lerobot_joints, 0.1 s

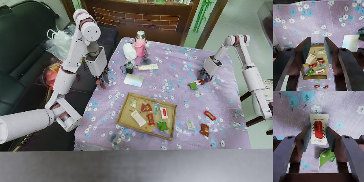R joints 150 -61 -121 -54 42 105 79, 650 -456 15, 0 1 -100, -96 -27 0, 33. L joints -125 -103 132 -109 -24 141 -134, 498 145 198, 1 -1 -100, 95 -30 1, 30. Torso joints 502. Base. Head 0 57. Camera 117 1 716, 54 -2 -84, -1 -100 1
{"right_j1.pos": 150.3, "right_j2.pos": -61.3, "right_j3.pos": -120.8, "right_j4.pos": -54.1, "right_j5.pos": 42.4, "right_j6.pos": 104.7, "right_j7.pos": 79.0, "right_grip.pos": 43, "left_j1.pos": -125.3, "left_j2.pos": -103.1, "left_j3.pos": 132.3, "left_j4.pos": -109.0, "left_j5.pos": -23.9, "left_j6.pos": 140.6, "left_j7.pos": -133.7, "left_grip.pos": 38, "t1.pos": 501.9, "forward.pos": 0.0, "left.pos": 0.0, "turn_left.pos": 0.0, "pan.pos": 0.0, "tilt.pos": 57.3}

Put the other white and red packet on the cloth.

{"right_j1.pos": 150.8, "right_j2.pos": -60.7, "right_j3.pos": -120.4, "right_j4.pos": -56.1, "right_j5.pos": 42.7, "right_j6.pos": 106.8, "right_j7.pos": 79.7, "right_grip.pos": 38, "left_j1.pos": -125.3, "left_j2.pos": -103.1, "left_j3.pos": 132.3, "left_j4.pos": -109.0, "left_j5.pos": -23.9, "left_j6.pos": 140.6, "left_j7.pos": -133.7, "left_grip.pos": 39, "t1.pos": 501.9, "forward.pos": 0.0, "left.pos": 0.0, "turn_left.pos": 0.0, "pan.pos": 0.0, "tilt.pos": 57.2}
